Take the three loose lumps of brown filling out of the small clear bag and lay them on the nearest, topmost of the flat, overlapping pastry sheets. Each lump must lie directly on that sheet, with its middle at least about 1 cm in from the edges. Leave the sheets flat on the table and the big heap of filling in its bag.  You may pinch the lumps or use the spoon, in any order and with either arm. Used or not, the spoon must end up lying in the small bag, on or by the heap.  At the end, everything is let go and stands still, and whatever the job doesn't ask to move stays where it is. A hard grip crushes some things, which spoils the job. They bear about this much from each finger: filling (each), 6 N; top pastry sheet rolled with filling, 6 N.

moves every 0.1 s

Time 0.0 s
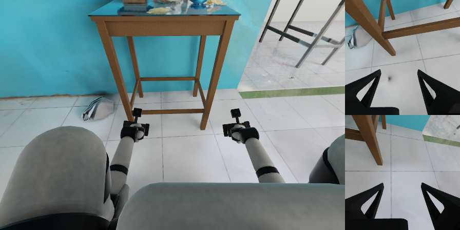C546 R589660382515568572597477501090e575603266 L449661382491569572599516497089e457603267

R501495499500500500460 L498485498 B500500501
R500489498500499499460 L498469497499500499500
R501486498500499499460 L496461496
R500492497499499500460 L497473498
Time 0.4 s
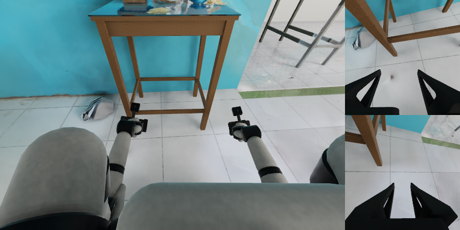C546 R590655382516567572597476501030e577603265 L448649382491569572599516497089e455603265

R500493496499499500475 L498476496499500498500
R500489496499499500492 L498473492498500498500
R501486496e500502495 L495462495500500499500
R501490498e498502497 L499473498
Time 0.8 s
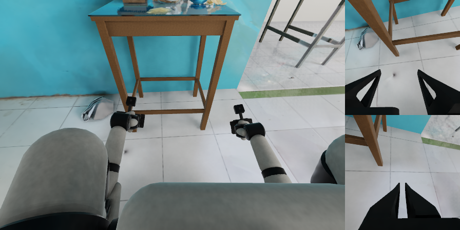C546 R590651380515568572597476502012e578603264 L446640379490571570599515498089e453603264

R501491497499499500500 L499475497499501498500
R499488496 L499468496
R501483497499499499500 L496460497
R501489497 L501470500
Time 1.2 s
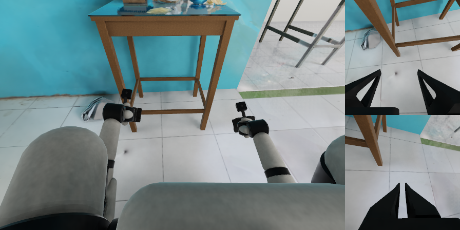C546 R591646379515569571597475503012e580603262 L444626378491571570599514498089e450601265

R500490496 L501474497499501498500
R501486496499499500500 L500469495498501498500
R502482496 L497461496499500499500
R501487497499499500500 L501469500
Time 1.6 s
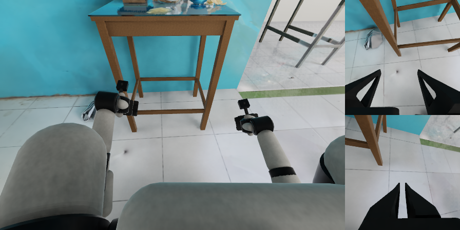C546 R592640377515570570597475504012e582602261 L443615376491573568599513499089e448599268

R500487497499498500500 L501472498
R501485496 L501469494499501497500
R502480497500499499500 L498461495
R500487498 L501469500
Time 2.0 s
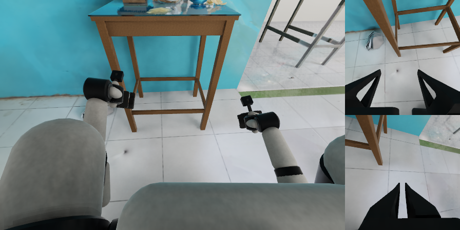C546 R593635376514570570596474506012e584601261 L442603374493574567599510499089e446596272

R500482496499498500500 L499464496499501499500
R503472494499498499500 L495451492500502498500
R503476497 L492456495499500501500
R502474496499498500500 L493453497502502502500
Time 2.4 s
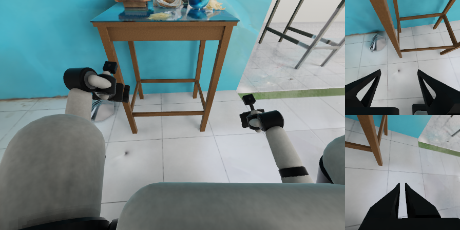C546 R594632370515570569596473507012e585601256 L440595370495574567600509497089e438591271

R500482496 L504471495498501499500
R502476494498498499500 L497461494500502499500
R501481496 L501471495499501499500
R500490498 L498482496497498501500
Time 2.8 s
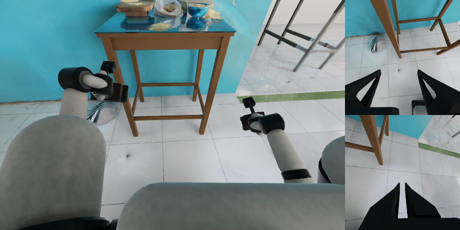C546 R596636374513571569596473510012e588601259 L439595372495574567600508498089e438591273

R500479495 L499471495499501499500
R499482494 L502472495499501499500
R498487499 L498481497498498501500
R501477497499498499500 L500470496499501499500
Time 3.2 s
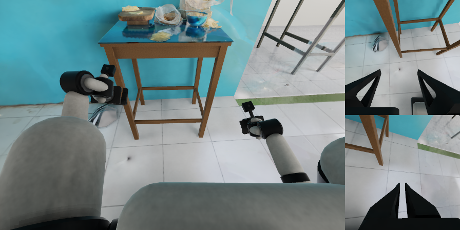C546 R598641371513572568596473510012e588600256 L440597371496575566600507497089e439591272

R500481495 L502472495498500499500
R501467494498498499500 L494458495501502500500
R499473496 L500470496499502499500
R499486497 L500481496497498501500
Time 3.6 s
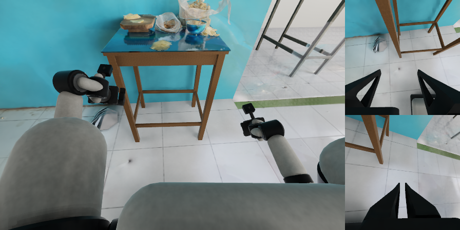C546 R599642372513573567595472513012e591600257 L439596371497575566600506497089e438590272

R501474495500498499500 L500470495499501500500
R501479493 L503473494497500499500
R502464492498497499500 L493458495501501500500
R502471495 L500469496499501499500
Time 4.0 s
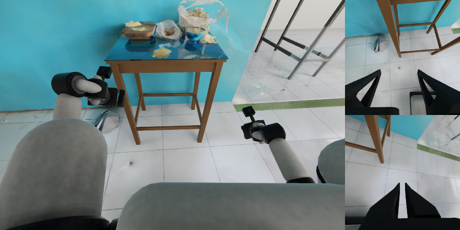C546 R603644363512574566595471515012e595600249 L441597364499576565600505497089e440591265

R502483498 L501481497497498501500
R502472495499499499500 L500470495499501500500
R499475494 L502473495499501498500
R500482499 L498481497497497501500
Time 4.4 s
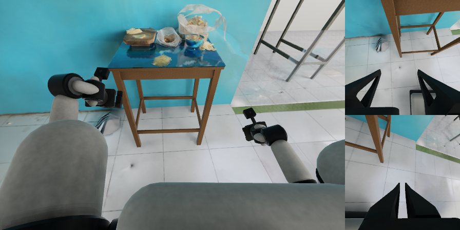C546 R598645364511575565594471517012e591598250 L434597364497576564600505499089e434589266

R503470495499498500500 L501470496499501499500
R500474494 L502472494497500499500
R503458494499497498500 L493458495501502500500
R503470495 L501470496499501499500
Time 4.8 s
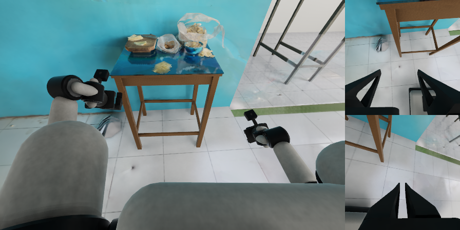C546 R601653362511576564593470520012e593605248 L434606364499577564600503498089e434598265

R502483497 L501482497497498501500
R502471494499499500500 L502471495499501499500
R499475493 L502472494497499499500
R504458493499497499500 L493458495500502500500
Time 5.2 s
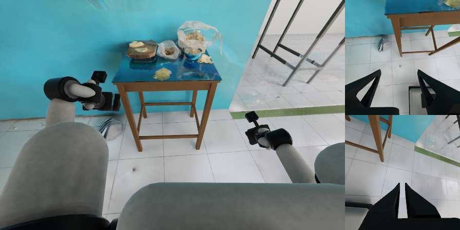C546 R604647361510577563593470522012e597597248 L435600363499578563600502498089e436591265

R503470495 L502470496499502499500
R502483498 L499481496497497501500
R500472494499498499500 L501471495499501499500
R500474493 L503473494497499499500
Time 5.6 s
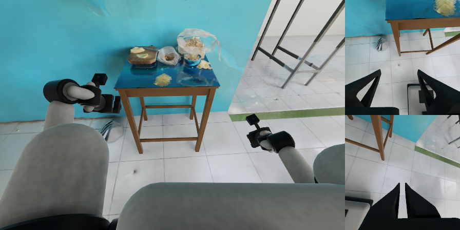C546 R603649354510578562592469524012e595597242 L432601359501579562600501497089e432592261

R505458494499498498500 L494458495500501501500
R503470495 L501470496499501499500
R502483497 L500481497496498501500
R501471494499498500500 L500470496499501499500
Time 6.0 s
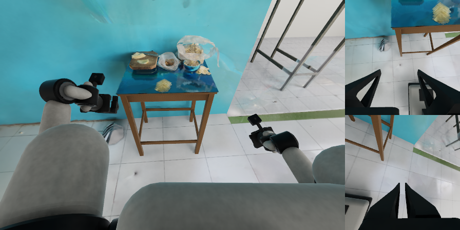C546 R606647359509579561591469527012e599593247 L433599363500579561600501498089e434588265

R500475493 L502472495499501499500
R500482499 L499481497497498501500
R501470495499498499500 L501471495498501499500
R500474493 L501472495497499499500
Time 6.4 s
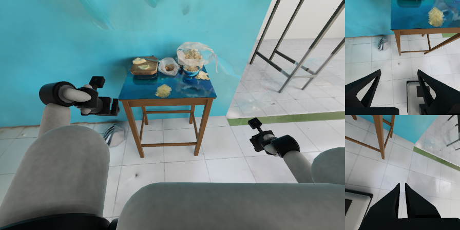C546 R606652355509580560590468529012e598596244 L430604360501580560600500499089e432592262

R505458494499498498500 L494458495500501500500
R502471495 L502470496499501499500
R501484497 L500482497497498501500
R500472494498498500500 L501472495499501499500
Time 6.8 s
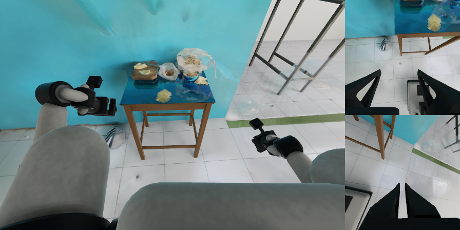C545 R608656353509580559589467531012e601599242 L430608358500580560600501500089e432595260

R500474493 L502473494497499499500
R504466496499498498500 L499481497
R502464494 L506493499
R503462491498497499500 L504495498
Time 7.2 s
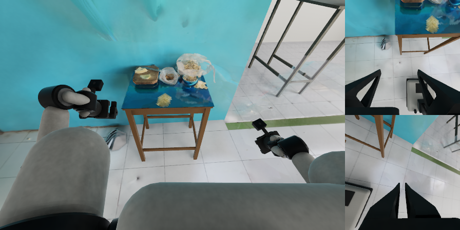C546 R610648350510581557589467532012e602594239 L430608359501581558600500499089e432594262

R501473494499497499500 L502498499
R501479492498498499500
R500476489497498500500
R502471492498498499500
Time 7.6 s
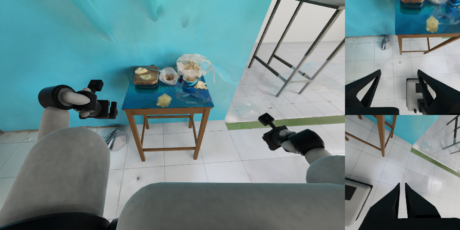C546 R612637347510582556587466535012e606590237 L430608359500581558600500499089e432594262

R502477494
R499486493498498500500
R499489494498498500500e507488498
R499489496e507489499
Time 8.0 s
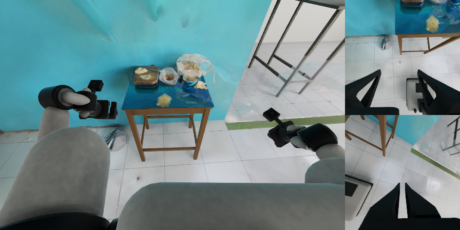C546 R612631345508583555586467537012e609586236 L430608359500582558600500499089e432594262

R501490497
R500493496499500500500
R499494496
R499494497498499500500
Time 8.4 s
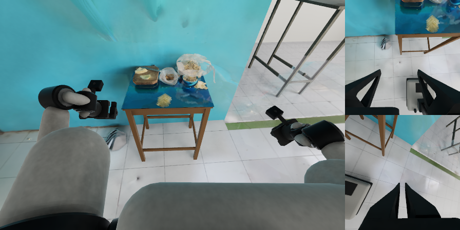C546 R613627344509583555586466538012e610584236 L430608359500582558600500499089e432594262

R499494497
R499494498
R498497499
R498500498
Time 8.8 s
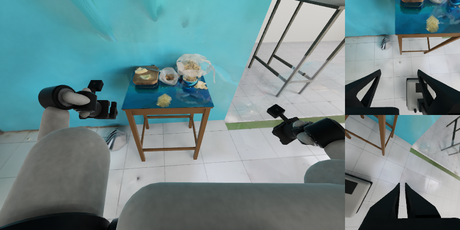C546 R613625344509583554586465538012e611583236 L430608359500582558600500499089e432594262

R498501498
R498500499
R498500499
R498500499
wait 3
B504503502
B508505503
B513508504
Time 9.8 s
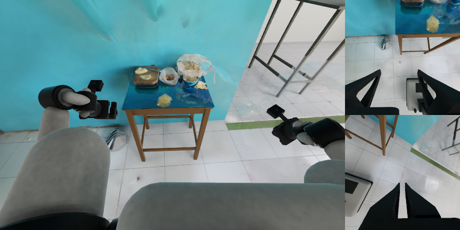C546 R613625344509584554586466539012e611583236 L430608359500582558600500499089e432594262

B515509505
B516510505
B516510505
B517510505
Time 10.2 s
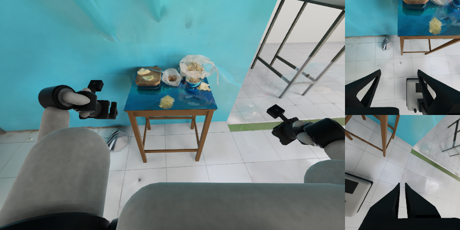C546 R616623343509584554586466539012e615582235 L433607357500582558600500500089e436592260

B517510505
B517510506
B517509506
B516509505
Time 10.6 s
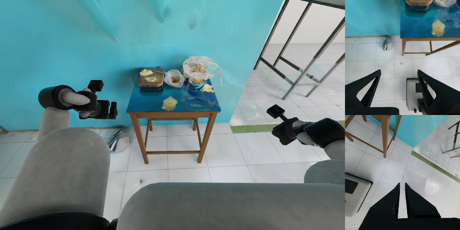C546 R609625341508584554585466539012e608583233 L426608354500582558600500500089e429594257

B516509505
B516510505
B516510505
B516510505
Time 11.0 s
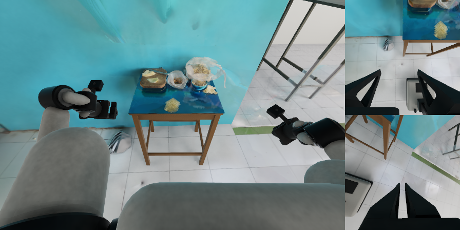C546 R609626345509584554586466539012e607584237 L426609359500582558600500500089e429595262

B517510506
B517510506
B517510505
B516510505
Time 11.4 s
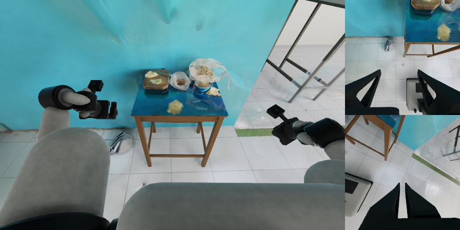C547 R612627341509584554586466538012e610585233 L429610356500582558600500499089e431596259

B516510505
B516509505
B516509505
B517509506
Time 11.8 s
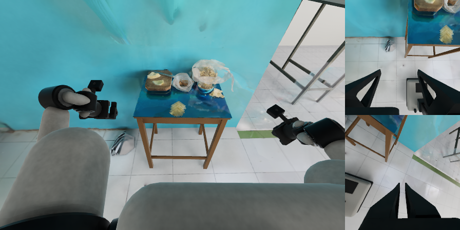C545 R614624344509584554586466539012e612582236 L430607357500582558600500500089e433593260

B517510505
B517510505
B517510505
B516510505
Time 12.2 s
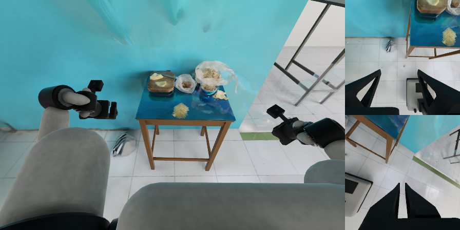C546 R615623342509584554586466539012e614582234 L432607355500582558600500500089e435592258

B516510506
B516510506
B516510506
B517510505
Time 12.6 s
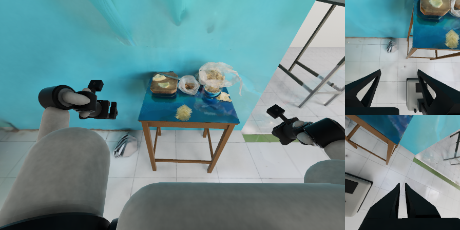C546 R614623349508584554585466540012e613581241 L431606362500582558600500500089e434591265

B517510505
B517509505
B517509505
B516509505
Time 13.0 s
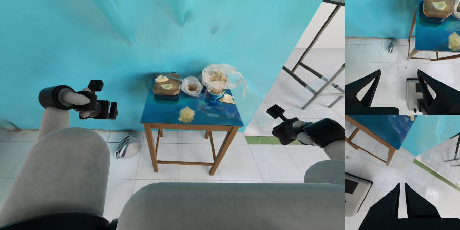C546 R616627342509584554586466539012e614585234 L433610357500582558600500500089e435595260

B516510505
B516510505
B516510506
B517510506
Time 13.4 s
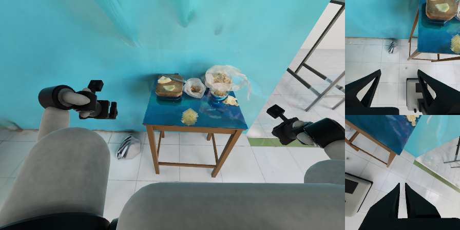C546 R611623344509584554586466539012e610582236 L428607358500582558600500500089e431592261

B517510505
B517510505
B517510505
B516509505
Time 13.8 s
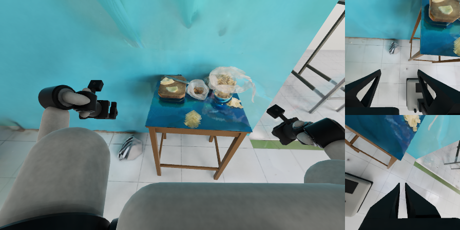C546 R612621344509584554585466539012e611580236 L429604358500582558600500500089e432590261

B516509505
B516509505
B516510506
B517510506
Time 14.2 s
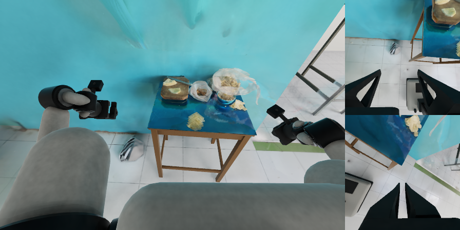C546 R614628348509584554586466539012e612586240 L431611361500582558600500500089e434597265

B517510505
B517510505
B517510505
B516510505
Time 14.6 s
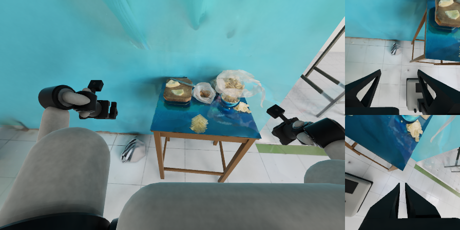C546 R611626342510584554586466538012e608584234 L429609358501582558600500498089e430594261

B516510505
B516509506
B516509506
B517509505
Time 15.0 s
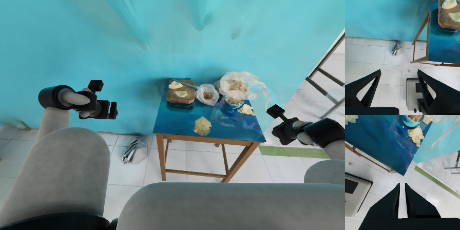C547 R613622341509584554586466539012e612580233 L430605355500582558600500500089e433591258

B517510505
B517510505
B517510505
B517510505
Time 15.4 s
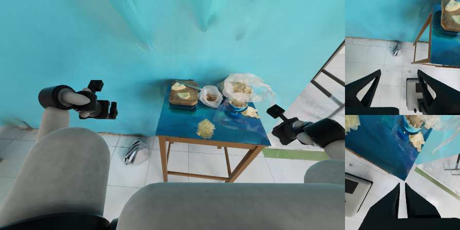C546 R615625344508584554585466539012e614584236 L432608357500582558600500500089e435594260

B516510505
B516510506
B516510506
B517509505
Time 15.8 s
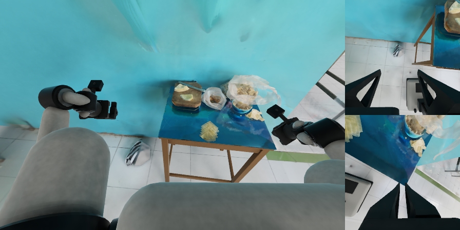C545 R613623344509584554586466539012e611581236 L430606359500582558600500499089e432592262

B517509505
B517509505
B517510505
B516510505
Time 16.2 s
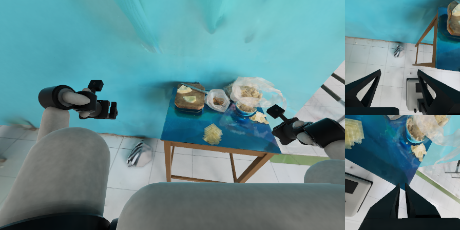C546 R612625344509584554586466539012e611583236 L429608358500582558600500500089e432594261

B516510506
B516510506
B517509505
B517509505
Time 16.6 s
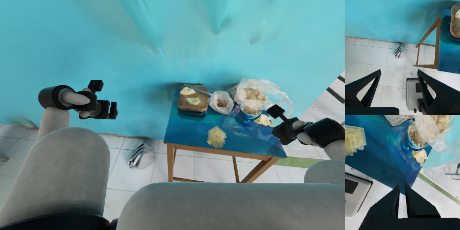C546 R614627342509584554586466539012e612585234 L431610357500582558600500500089e433595260

B517509505
B517510505
B516510505
B516510506
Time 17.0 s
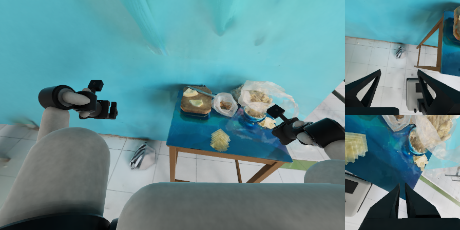C546 R616622342508584554585466540012e615580234 L433605354500582558600500501089e436591257

B516510506
B517510505
B517510505
B517510505
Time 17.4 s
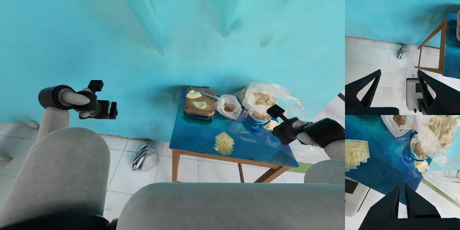C546 R612625346508584554585466540012e612583238 L429608358500582558600500501089e433594261

B517509505
B517509505
B516509506
B516510506
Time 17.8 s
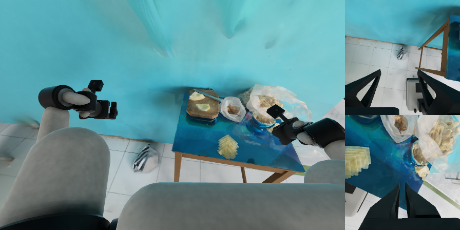C546 R613624345508584554585466540012e612583237 L429607357500582558600500501089e433593260

B516510505
B517510505
B517510505
B517509505
